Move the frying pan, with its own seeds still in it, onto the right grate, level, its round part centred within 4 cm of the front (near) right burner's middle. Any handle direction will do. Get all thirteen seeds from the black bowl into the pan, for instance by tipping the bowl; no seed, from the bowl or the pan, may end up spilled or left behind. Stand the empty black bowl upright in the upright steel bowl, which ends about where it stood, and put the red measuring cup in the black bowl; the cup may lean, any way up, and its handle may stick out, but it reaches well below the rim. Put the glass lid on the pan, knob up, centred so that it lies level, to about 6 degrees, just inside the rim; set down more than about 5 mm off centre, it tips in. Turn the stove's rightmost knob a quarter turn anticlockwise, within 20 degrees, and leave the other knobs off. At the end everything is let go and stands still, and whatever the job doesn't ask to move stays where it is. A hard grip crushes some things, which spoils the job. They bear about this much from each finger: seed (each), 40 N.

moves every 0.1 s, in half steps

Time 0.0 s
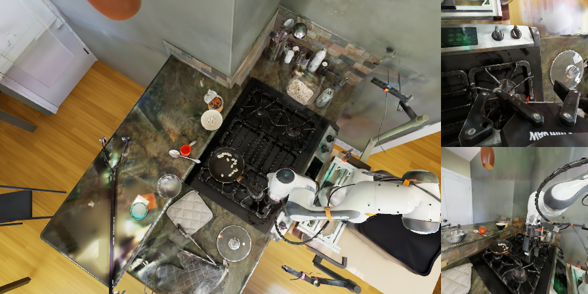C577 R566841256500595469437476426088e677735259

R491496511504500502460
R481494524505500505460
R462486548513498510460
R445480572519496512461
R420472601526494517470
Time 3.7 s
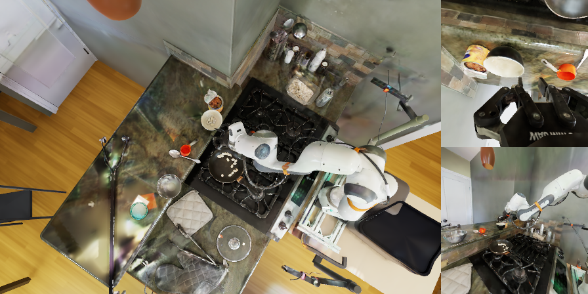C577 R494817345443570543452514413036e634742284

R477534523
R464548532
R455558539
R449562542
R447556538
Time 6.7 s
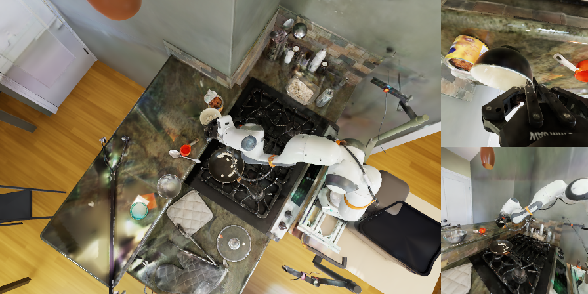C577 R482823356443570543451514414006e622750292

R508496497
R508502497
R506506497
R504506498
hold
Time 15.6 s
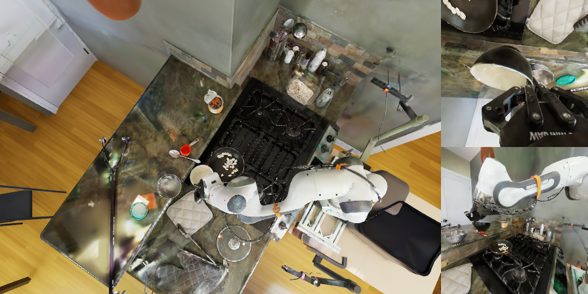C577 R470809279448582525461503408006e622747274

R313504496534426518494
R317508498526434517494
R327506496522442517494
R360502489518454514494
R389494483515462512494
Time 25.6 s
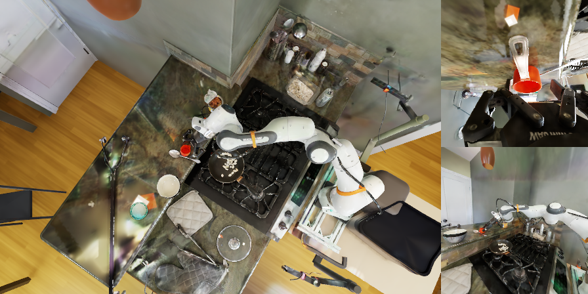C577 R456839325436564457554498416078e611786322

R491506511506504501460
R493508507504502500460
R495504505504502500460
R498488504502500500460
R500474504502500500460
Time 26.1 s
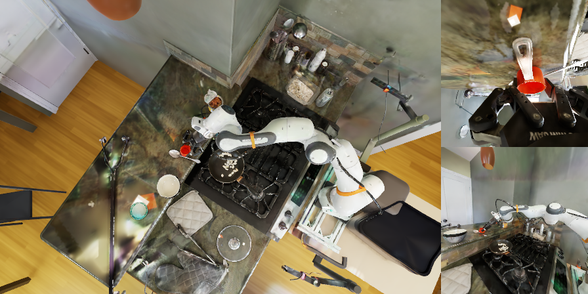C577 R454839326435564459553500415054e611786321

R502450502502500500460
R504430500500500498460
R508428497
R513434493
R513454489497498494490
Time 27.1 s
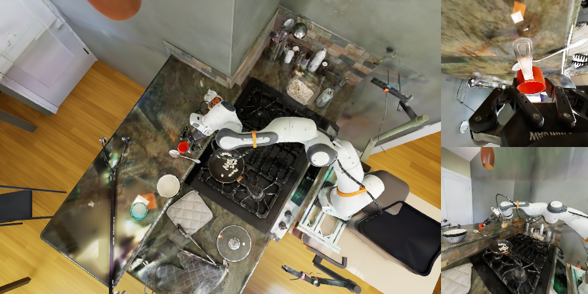C577 R453828327434564460553503415054e610783319

R513492491495500493490
R511492495
R508492499
R506496501
R504500502
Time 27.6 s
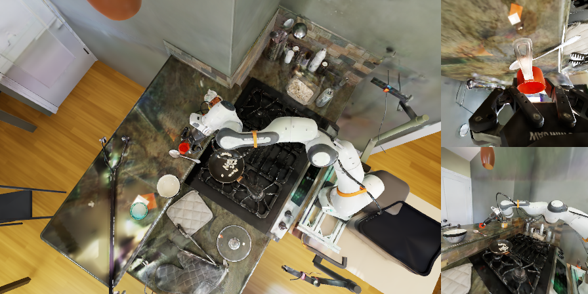C577 R454827326435565460553500415054e611782318

hold
hold
hold
hold
R500502498
R500502498
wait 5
R495492489502504500490
R490484479504510496490
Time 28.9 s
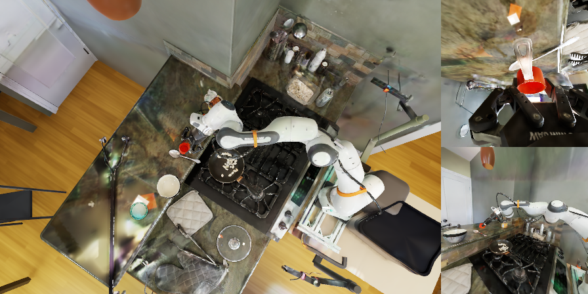C577 R455827326436565459553499415054e611781318

R483470458509520491490
R475456439514530486490
R466448413521538478490
R460444395525546473490
R452454379527544475490
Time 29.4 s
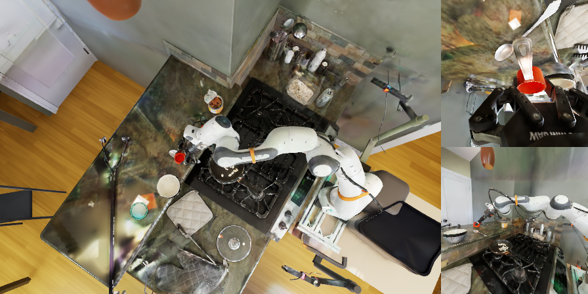C577 R450820309438573472539498408054e607774307

R447466371524542481490
R442480374522538484490
R440496380520534486490
R448520409515528490490
R453538434513522493490
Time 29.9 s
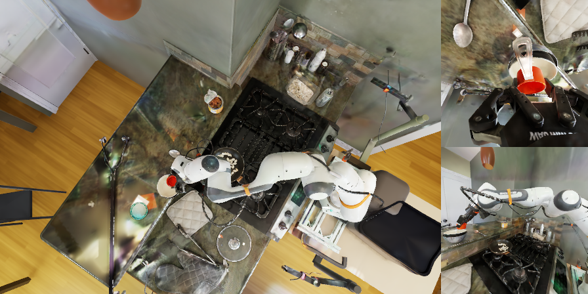C577 R442818282443581490522504403054e599772287

R463554473508516497490
R470564500508512499490
R476558515506510501490
R476546517506508503490
R479526510505506505490
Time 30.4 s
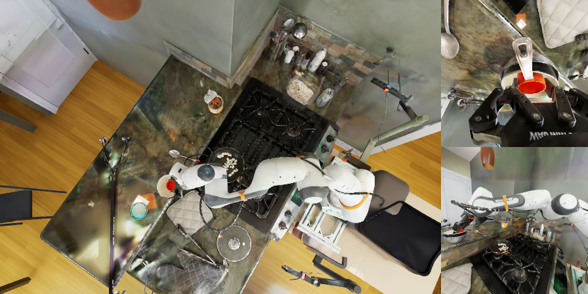C577 R441829280445584493519504402054e595776284

R479510504507504505490
R482500502507504507490
R482496502507504505490
R482498500507504505490
R484498500507504505490
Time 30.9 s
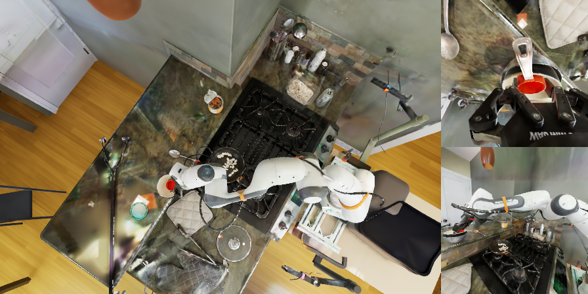C577 R440830281445583494518505402054e595777284

R484498500505504505490
R486500500
R490502501
R494502503
R498500504
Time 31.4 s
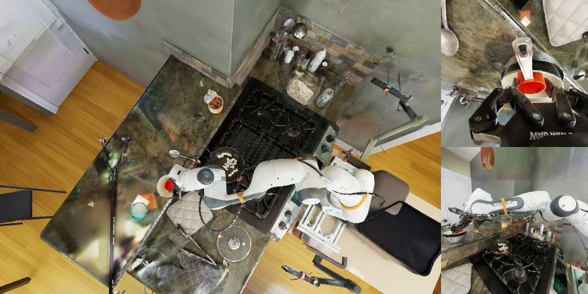C577 R438830280443582497517508402054e594778283

hold
hold
hold
hold
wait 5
R502500498498500500514
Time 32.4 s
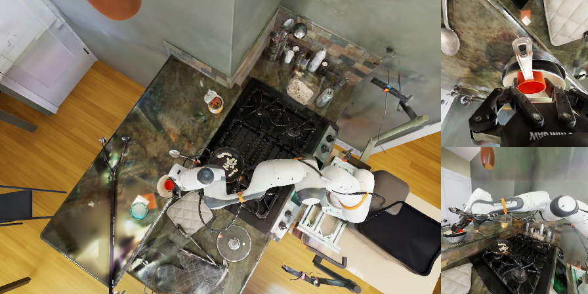C577 R438830281443582497516508402054e594778283

R502502498498500500513
R502500498498500500513
R502500498498500500508
R510490499
R518478498
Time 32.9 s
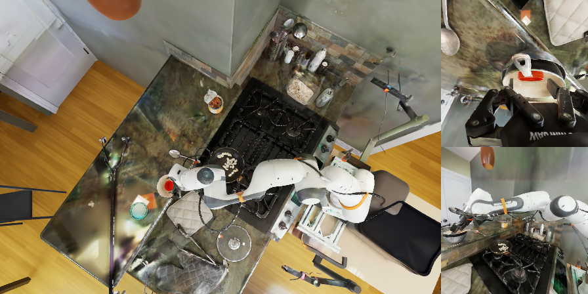C577 R438829281443582497516508402067e594777283

R536454498
R553434498500500498500
R595440497504508486469
R631452495509516477469
R668488494514528463472
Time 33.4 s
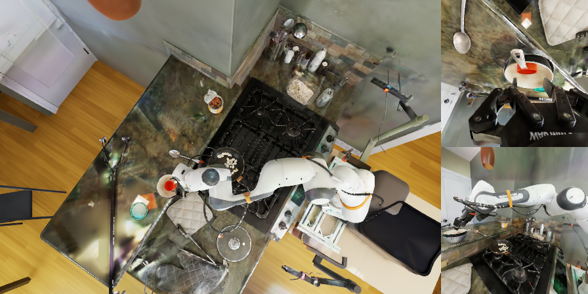C577 R446820280445584500513509401050e601767282

R692514497521536456482
R700544508528540451491
R698562513532542451500
R683584518532544451500
R669600522532544453500
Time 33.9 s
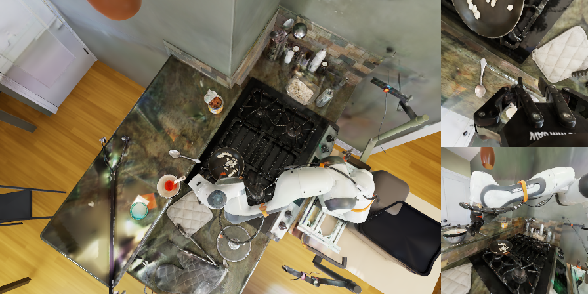C577 R477829279475594523494522403036e612753275

R646606523531540457500
R630606523529536461500
R606592521524530467500
R587578516521526472500
R563558513517520478500
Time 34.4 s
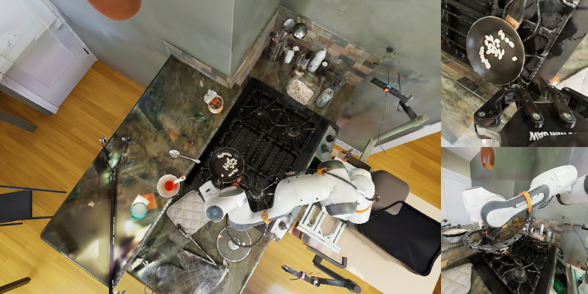C577 R499847281503592538482538409036e612753271

R545542511514516484500
R527522509509510489500
R515508508507506493500
R507500507506504497500
R505498507506502497500
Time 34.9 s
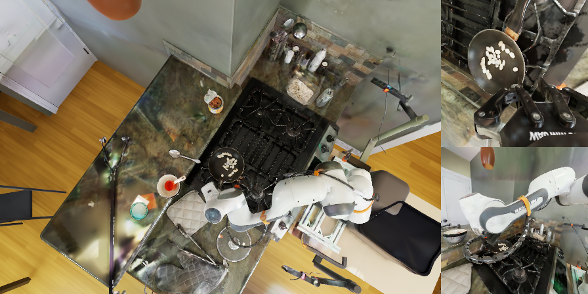C577 R503852282509591541479542411036e610755271

R503498506506502497500
R504498504
R502498504
hold
hold
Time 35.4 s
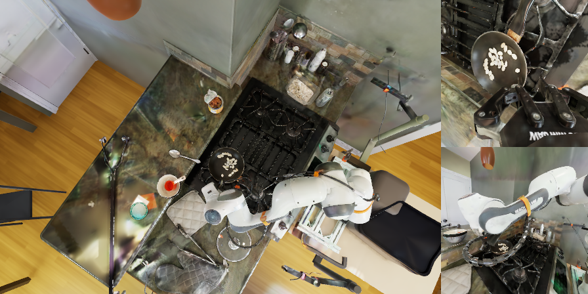C577 R504851282510590543479544413036e610755270

R496500502
R496502500
hold
hold
hold
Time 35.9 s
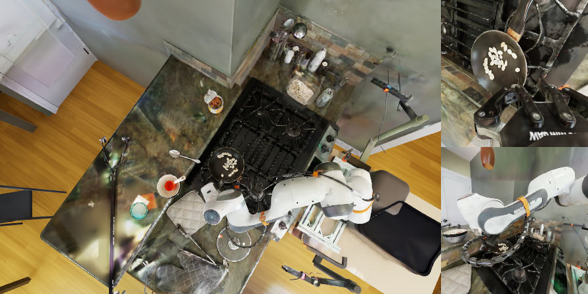C577 R503852282511590543479544413036e609756270

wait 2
R503510506
R507524511
R510546521
R513566530
R510574531
R510574531
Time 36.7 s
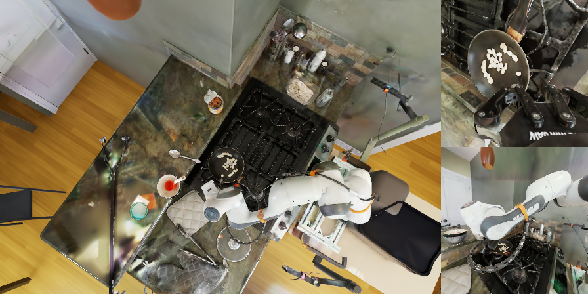C577 R504860286512589544479546413036e608757271

R509560527
R508548521496498504500
R507530513495498505500
R505516507495498505500
R504508502
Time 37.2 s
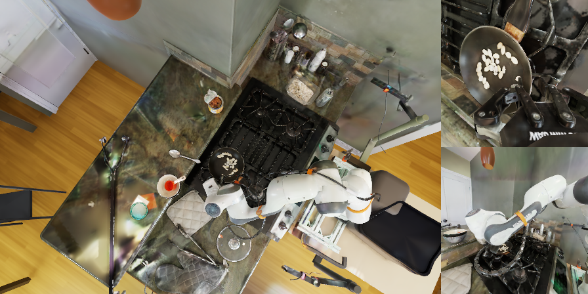C577 R505867289512589544480545413036e606759272

R504504500
R504504500498498504464
R504504500498498504464
R506502503498500504467
R508498503498500502476
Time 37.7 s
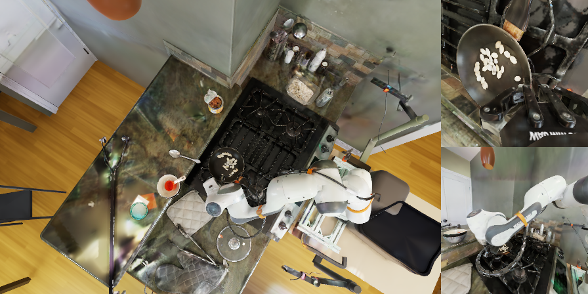C577 R505868290511590543479544413009e606758273

R508484501500500502486
R506472497500500500495
R503454494500498500495
R501438494
R500432496
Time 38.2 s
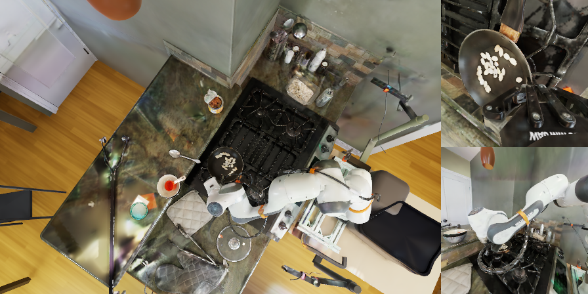C577 R505864290509590543479544413004e608757273

R504432498
R508448499
R508462497499500494496
R508474497497500494496
R508480497497500494496
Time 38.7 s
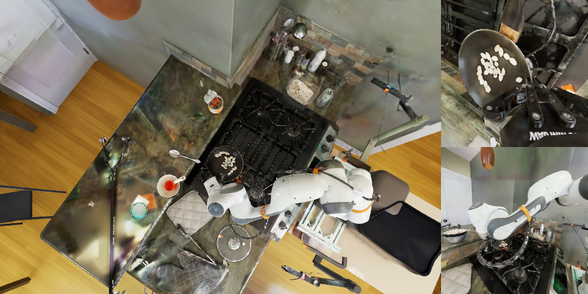C577 R504859290508590544477544413004e610755272

R508480497497498494496
R509480495497498494496
R507482495497498494496
R502484496
R498490498
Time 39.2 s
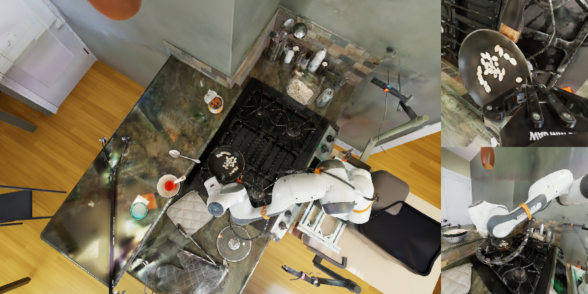C577 R506857289510590543479544413004e611754272

R496496500
R496502502
R496504502
R496504502
R496504500
R496504500
R496506500
R496504500
R496504500
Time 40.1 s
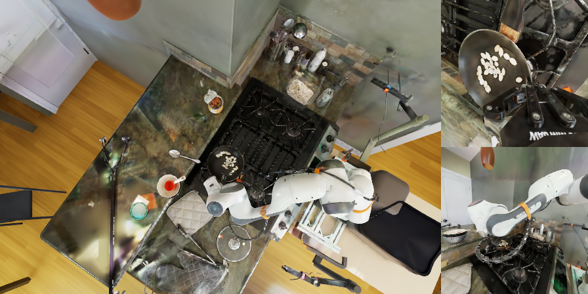C577 R506857290510590542480544412004e611754272

hold
hold
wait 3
R513500508500502500496
R526500515500504500496
R551500532502508500496
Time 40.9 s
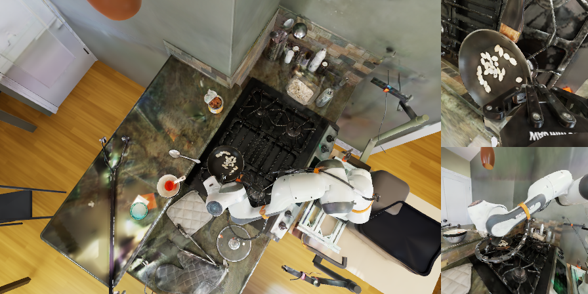C577 R506857290511590542479544412004e611754273

R577500545502510500496
R609498565502514502496
R632496576502518504496
R649494584501520508496
R661496588501520508496
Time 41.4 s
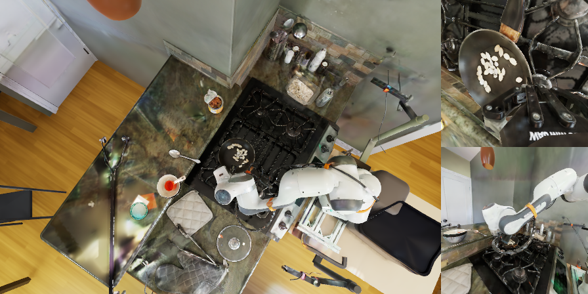C577 R521858303516589542474545415004e620748275

R665496584501520508496
R667498582501522508496
R666498578501522510496
R662498576501522510496
R662500576501522510496
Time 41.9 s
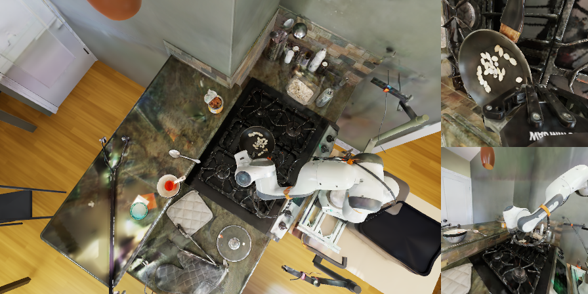C577 R548859321522589540463546419004e636740275

R660500575501520510496
R658500575501520510496
R656500575501518510496
R654498577503514508496
R652498578503512508496
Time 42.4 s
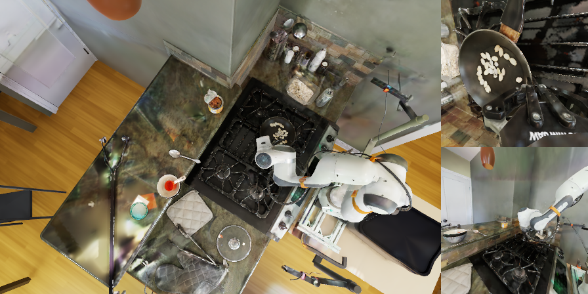C577 R574859336526590536451544425004e650736274

R646498578505512507496
R640500573505512507496
R618512558503508506496
R595526546503504506496
R563536526503500506496
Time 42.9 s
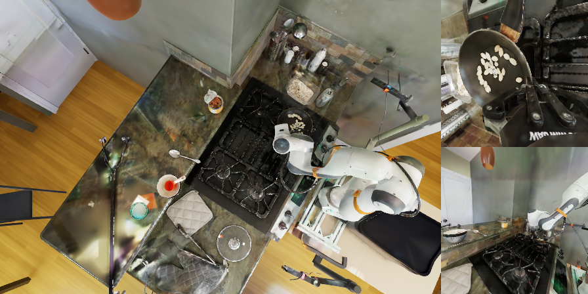C577 R596861350529589534444545431004e659734273

R539544513503496506496
R522542503503496506496
R514542502503496506496
R510532501504498504496
R508522501504500504496
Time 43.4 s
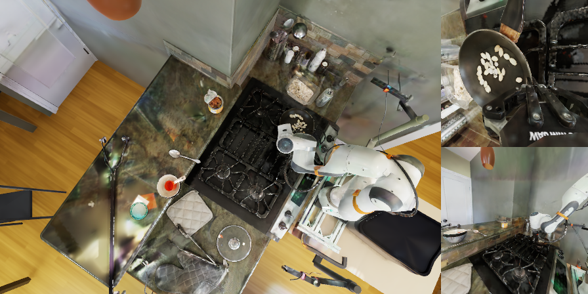C577 R600867351528590534445544429004e658735275

R506514501504500504496
R504508500505500507496
R504506502505500507496
R504506500505500507496
R506506499
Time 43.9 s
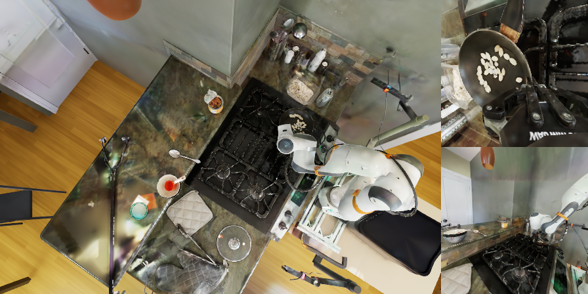C577 R600868352527590535444544430004e657735275

R506504497
R504500496
R502498496
R502500496
hold
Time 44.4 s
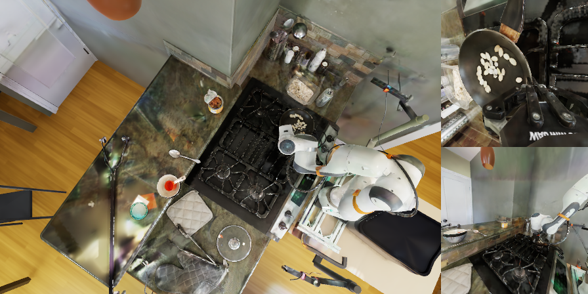C577 R600868351526590536444544430004e658735275

hold
hold
hold
hold
R500502500500500500532
R500502500500500500532
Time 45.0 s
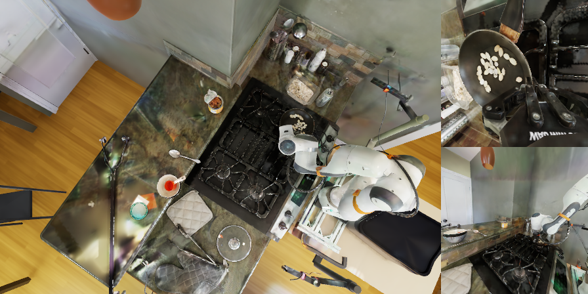C577 R600868351525590536443544430010e658735274

R500502500500500500531
R500502500498500500522
R497490494498500498513
R495476489
R488446480
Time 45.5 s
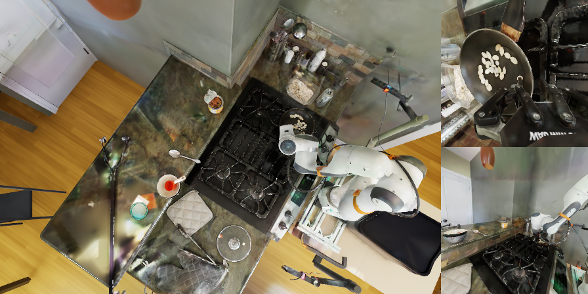C577 R600866352525590537443544431037e660734273

R481418470
R461406437490506499533
R444402409484510500533
R424430374474518499531
R411460350466524500522
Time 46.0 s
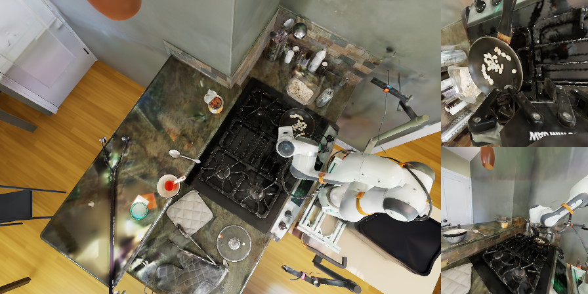C577 R593852340526592531437540434062e666734267

R402484337462530500513
R397498335460534499500
R395504334458538497500
R391508334458538497500
R389508334456538497500
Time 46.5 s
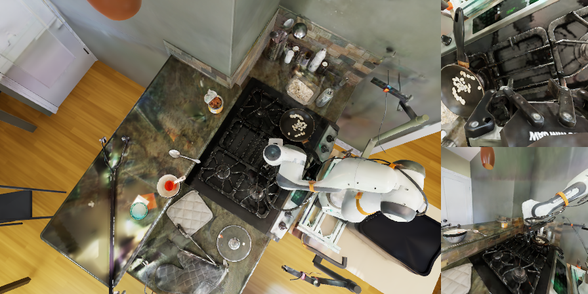C577 R576849312525597505422523442070e661734268

R387506332456538497500
R387504330456538495500
R388502328458538495500
R388500326458538495500
R388500326456538497500
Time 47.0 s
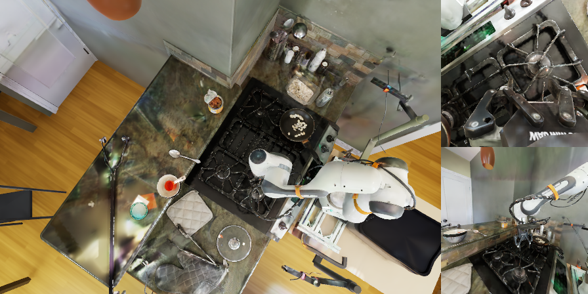C577 R558850284521595478410510458070e650735271

R392502324458536497500
R392504324460534497500
R392510322464530498500
R392516320466526498500
R395524318472522499500
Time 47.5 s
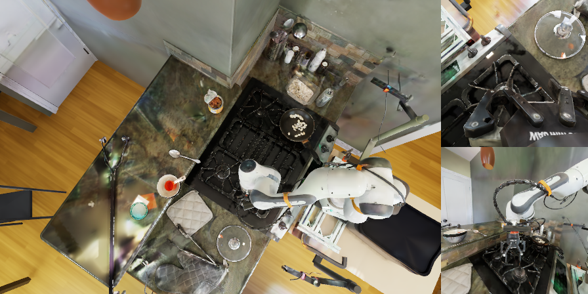C577 R541850255513589456403502475070e639738271

R399530319474520497500
R404536322478516497500
R408538326480514498500
R418534345482512496500
R428530363482510496500
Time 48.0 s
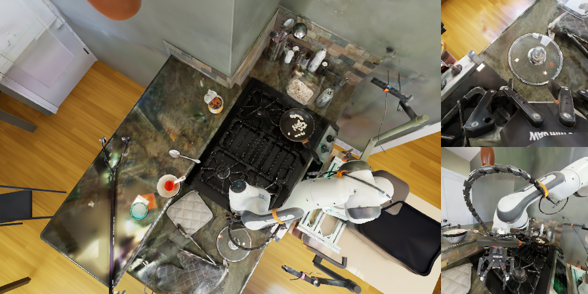C577 R527856228508586449401499483070e628743269

R442522390484508496500
R454516414486506496500
R467510438488506497500
R475504453488504497500
R482502462488504497500
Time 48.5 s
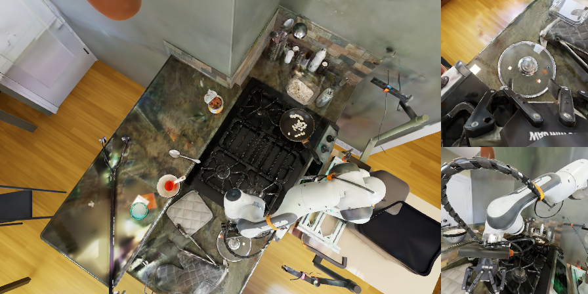C577 R522859220507584447401499486070e622746268

R486500464490502497500
R490500465490502497500
R490500465490502497500
R494502469492502497500
R494502479494500497500
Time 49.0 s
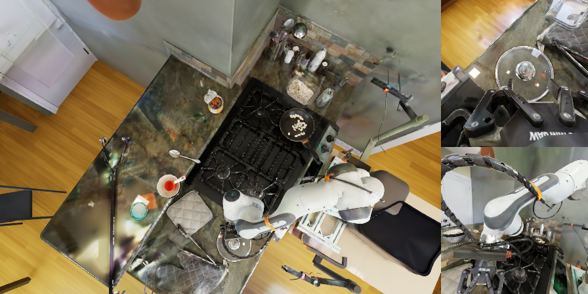C577 R520859216507582444401499487070e620747268

R497502490
hold
hold
R504496502
R506496503
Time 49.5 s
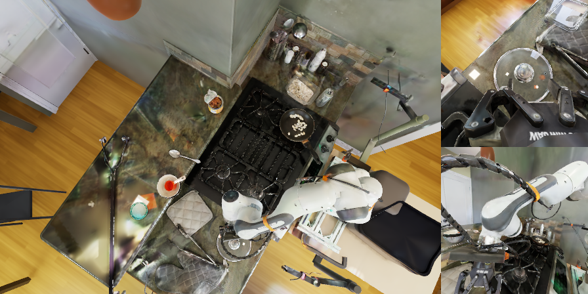C577 R519859215507582443401500487070e619748267

R506496503
R506498503
R504498502
R504498504
R504498504
R504498504
R502508498
R503518490
R503538478
R502560464
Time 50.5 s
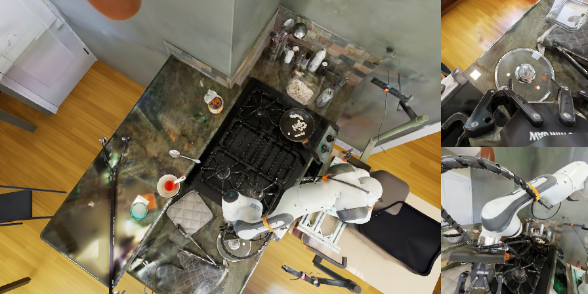C577 R520860214508582443401501486070e618748267

R500576452
R496586447
R496582449
R495574455
R494558463
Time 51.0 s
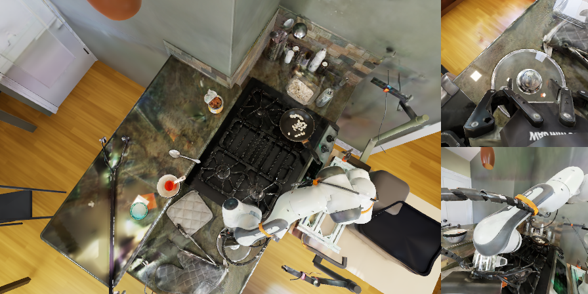C577 R522872206510582443401502487070e613752265

R493546471
R490532481
R489522487
R489514491
R489512491
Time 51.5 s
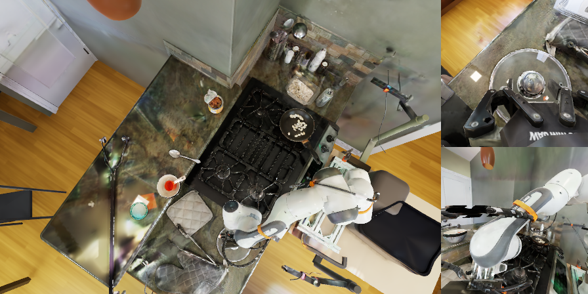C577 R522876204509582443401502487070e611754265

R489512491499500506460
R491512491500500504460
R495510493500500502460
R496506496500498502460
R496488500500500502460
